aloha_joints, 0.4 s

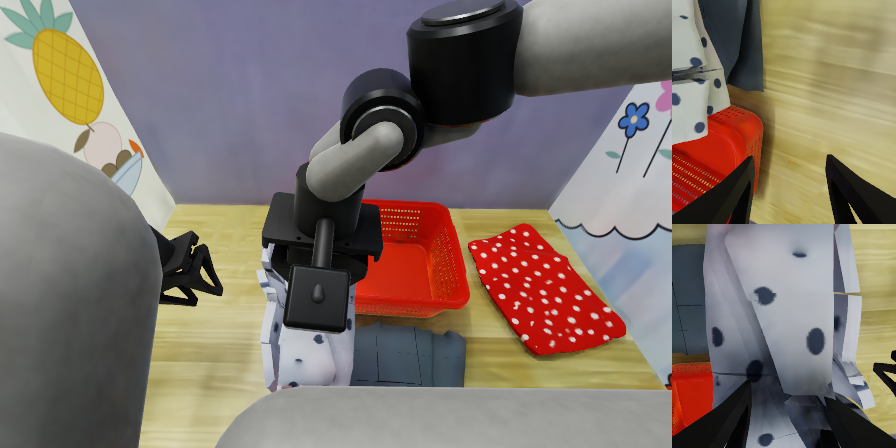R joints -95 38 -80 -130 3 -7 -69, 265 82 299, -9 13 -99, 4 99 13, 39. L joints -43 91 -55 -116 -58 -59 -12, 336 260 165, -1 -44 -90, -11 89 -44, 46. Torso joints 598. Base. Camera 63 58 596, 70 1 -71, 1 -100 0
[-0.756, 1.583, -0.959, -2.019, -1.008, -1.026, -0.203, 0.51, -1.660, 0.663, -1.401, -2.269, 0.050, -0.115, -1.198, 0.43, 0.598, 0.000, 0.000, 0.000]

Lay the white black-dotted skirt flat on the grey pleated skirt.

[-0.735, 1.583, -0.968, -2.020, -1.036, -1.004, -0.189, 0.51, -1.692, 0.620, -1.436, -2.246, 0.049, -0.100, -1.197, 0.00, 0.598, 0.000, 0.000, 0.000]
